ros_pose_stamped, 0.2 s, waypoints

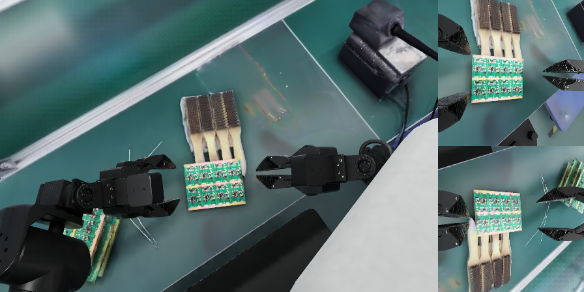R 281 -88 74, 46 48 -75, 85 -47 23, 6. L 357 71 71, -9 -61 -79, -88 42 -22, 58. Camera 172 82 859, 25 -16 -96, -54 -84 0
right_pose: {position: {x: 0.2814, y: -0.0879, z: 0.0743}, orientation: {x: -0.785, y: -0.508, z: -0.346, w: 0.080}}
right_gripper: {position: 0.0057}
left_pose: {position: {x: 0.3571, y: 0.0707, z: 0.0708}, orientation: {x: 0.473, y: -0.819, z: 0.253, w: 0.203}}
left_gripper: {position: 0.0583}

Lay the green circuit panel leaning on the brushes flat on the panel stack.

right_pose: {position: {x: 0.2814, y: -0.0878, z: 0.0704}, orientation: {x: -0.785, y: -0.508, z: -0.346, w: 0.081}}
right_gripper: {position: 0.0050}
left_pose: {position: {x: 0.3571, y: 0.0708, z: 0.0670}, orientation: {x: 0.473, y: -0.819, z: 0.254, w: 0.203}}
left_gripper: {position: 0.0581}
